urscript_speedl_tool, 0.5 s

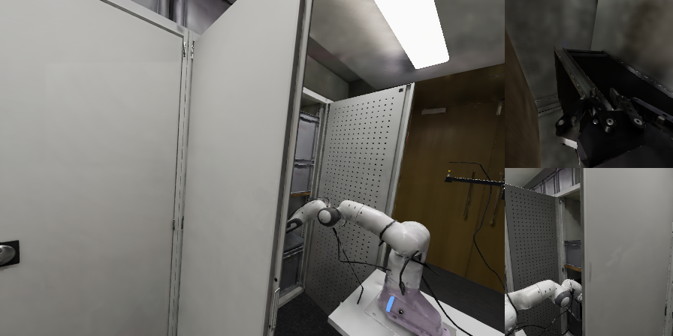R 24 579 1326, -65 54 53, 43 84 -33, 37. Camera 867, 1 9 100, 100 -9 0

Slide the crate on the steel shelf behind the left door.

speedl(in_tool([-0.058, -0.006, 0.012, 0.01, 0.00, 0.02]), a=5)
rq_move(146)
